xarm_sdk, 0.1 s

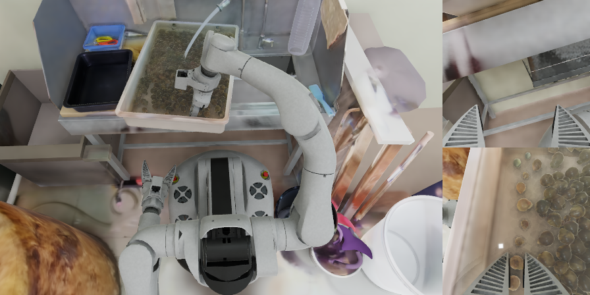R 468 105 849, -7 32 -95, 99 -9 -10, 22. L 364 261 647, 93 0 -36, -10 -96 -28, 119. Camera -128 17 1710, 47 -2 -88, -5 -100 0
right.set_servo_cartesian([468.2, 104.7, 849.0, -173.7, -18.0, 83.1])
right.set_gripper_position(156)
left.set_servo_cartesian([364.5, 261.3, 646.9, -142.2, -63.2, -40.8])
left.set_gripper_position(840)

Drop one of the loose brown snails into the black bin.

right.set_servo_cartesian([471.0, 96.0, 879.1, -175.0, -18.6, 83.0])
right.set_gripper_position(135)
